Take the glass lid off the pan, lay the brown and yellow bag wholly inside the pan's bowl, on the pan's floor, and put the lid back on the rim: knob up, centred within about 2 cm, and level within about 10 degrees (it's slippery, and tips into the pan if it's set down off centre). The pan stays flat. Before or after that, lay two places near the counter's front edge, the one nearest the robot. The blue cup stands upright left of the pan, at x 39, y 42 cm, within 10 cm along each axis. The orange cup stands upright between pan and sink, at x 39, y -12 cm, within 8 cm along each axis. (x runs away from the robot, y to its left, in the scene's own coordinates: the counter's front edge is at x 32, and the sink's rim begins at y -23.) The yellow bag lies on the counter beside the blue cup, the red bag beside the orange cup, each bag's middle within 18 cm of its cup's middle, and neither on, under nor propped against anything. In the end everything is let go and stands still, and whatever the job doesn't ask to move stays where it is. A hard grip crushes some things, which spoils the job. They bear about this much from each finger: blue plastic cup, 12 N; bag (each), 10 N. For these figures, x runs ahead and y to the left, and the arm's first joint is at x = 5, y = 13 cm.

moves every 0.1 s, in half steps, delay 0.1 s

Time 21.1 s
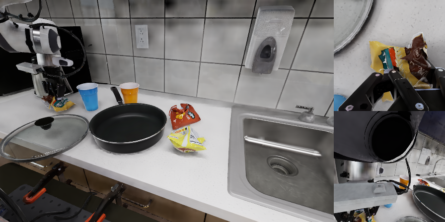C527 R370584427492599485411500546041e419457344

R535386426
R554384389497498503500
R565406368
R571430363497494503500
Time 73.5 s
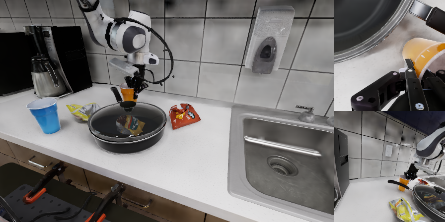C527 R464578430485598511420481556003e448445330

hold
hold
hold
hold
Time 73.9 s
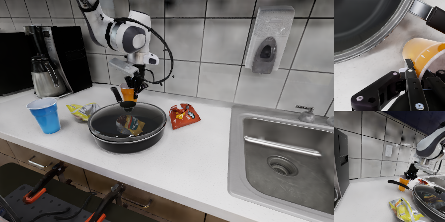C527 R465578430485598511420481557003e448445330

hold
R500494497
R500490497
R501472499
R503456497
R507422501
R510392501
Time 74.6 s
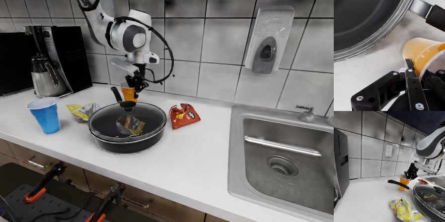C527 R465576430485598511420482557003e448444329

R520378497
R528378488499496501497
R529406481
R528436477
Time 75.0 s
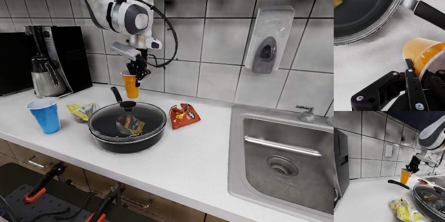C527 R468561431486598511420482558003e446439325

R517466480
R508484486499494501497
R501492487499494501497
R498494490499494501497
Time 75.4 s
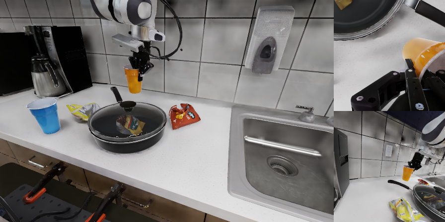C527 R471556430486598511421482558003e446437322

R498494490499494501497
R498494490499494501497
R500492492499494501497
R500492494
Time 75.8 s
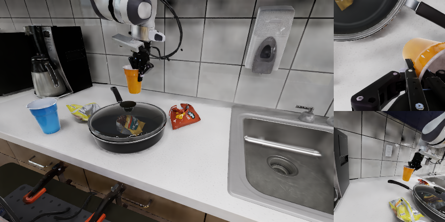C527 R471556429485598510420482558003e446437321

R500492497
R499494499
hold
hold
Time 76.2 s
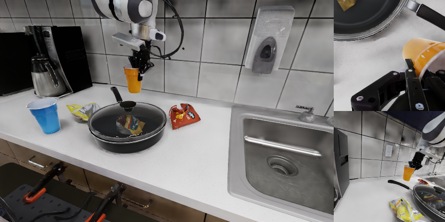C527 R471555428485598510419482556003e446436321

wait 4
R514496491
R524488484
R561480459501496499497
R593472434501494499497
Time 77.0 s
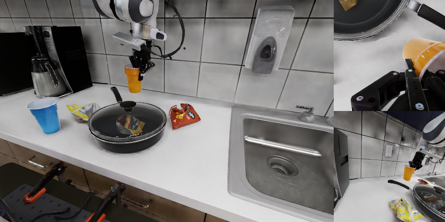C527 R473554428485598510419482556003e447436320

R624472408501492499497
R643474391500490500497
R642480378500488500497
R635484374500488500497
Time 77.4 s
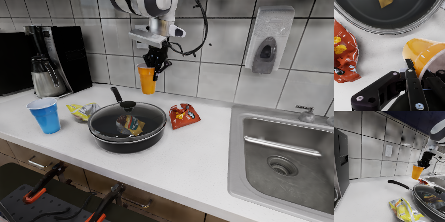C527 R492551415485599509417483553003e450434314

R617492366500486500497
R603498358501486501497
R584504345503486500497
R570510337503486500497
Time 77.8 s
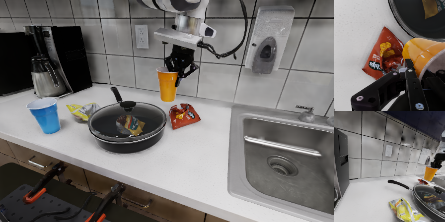C527 R513550394485599506413484547003e453431307

R550514329503486500497
R536518327503486497497
R525524324504488496497
R519530324506488494497
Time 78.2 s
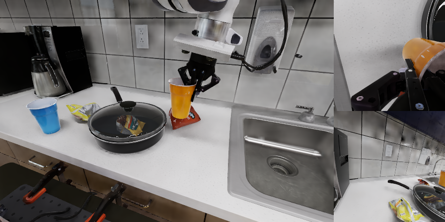C527 R522554367483599504410483540003e453428299

R516546330506490494497
R516560336504492493497
R514574375503494494497
R512584412503496494497
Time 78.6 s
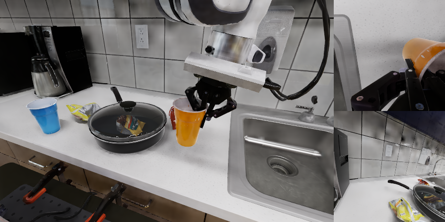C527 R525561341483599504408483536003e451426292

R510578457503498494497
R512572487503498494497
R516558504
R519546510
